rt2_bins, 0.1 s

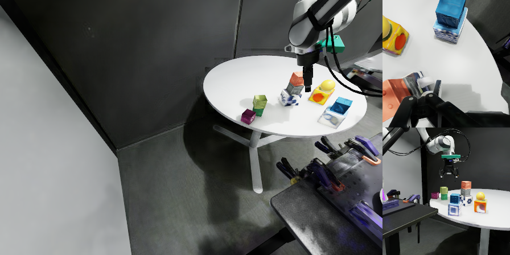R 475 -186 189, -31 -23 -92, -61 79 1, 88. Camera 132 545 598, 65 -26 -71, -43 -90 -7

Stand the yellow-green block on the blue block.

0 142 143 126 128 128 139 0
